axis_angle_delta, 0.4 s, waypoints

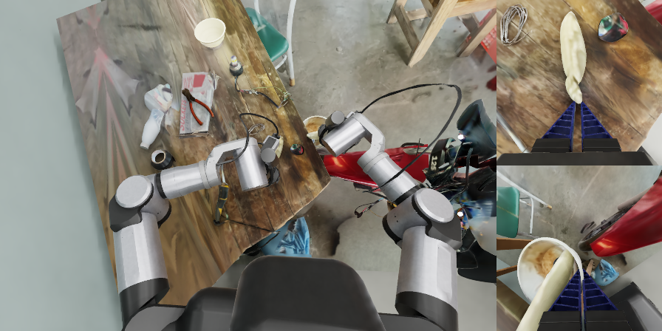R 568 -192 -56, 40 -6 -91, -63 -74 -23, 5. L 417 45 13, 25 -12 -96, -44 -90 -1, 13. Camera 150 1 862, 33 12 -94, 4 -99 -11

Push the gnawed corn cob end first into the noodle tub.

right position: 0.0 0.0 0.0; gripper: 0.1
left position: 1.1 -0.3 0.0; rotation: -0.15 0.01 -0.99 3.0; gripper: 1.2
